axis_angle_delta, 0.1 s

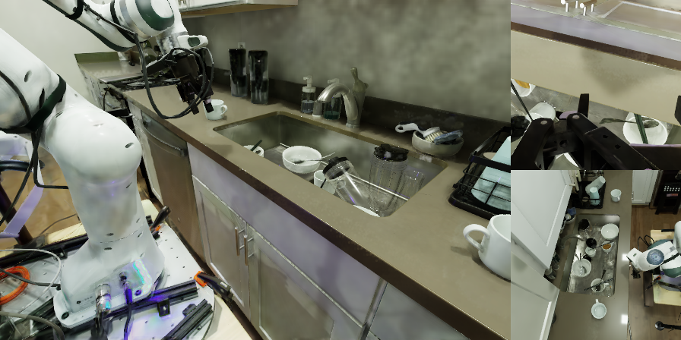R 326 200 126, 19 -24 -95, -12 96 -26, 78. Camera -19 -494 348, 54 68 -50, 78 -63 -2

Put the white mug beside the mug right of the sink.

position: 5.4 8.3 0.4; rotation: 0.56 0.63 -0.54 5.4; gripper: 6.8
